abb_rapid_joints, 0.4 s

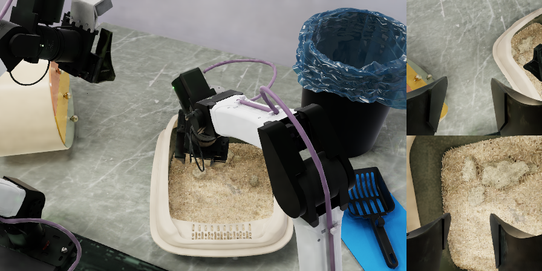R joints 52 109 79 -30 10 31, 280 40 80, 43 28 -85, 35 -93 -13, 57. L joints -9 57 67 -47 5 4, 274 248 276, 78 -21 -59, -25 -97 1, 60. Camera -368 -250 903, 63 27 -73, 38 -92 -2
T_ROB_R: MoveAbsJ [52.5,108.7,78.9,-29.8,9.7,30.6], vmax, fine, tool0;
T_ROB_R: g_MoveTo 57.3;
T_ROB_L: MoveAbsJ [-8.7,57.1,67.0,-46.9,4.7,3.7], vmax, fine, tool0;
T_ROB_L: g_MoveTo 59.6;

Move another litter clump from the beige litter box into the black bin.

T_ROB_R: MoveAbsJ [52.7,108.9,78.0,-29.5,10.7,30.7], vmax, fine, tool0;
T_ROB_R: g_MoveTo 58.2;
T_ROB_L: g_MoveTo 59.5;
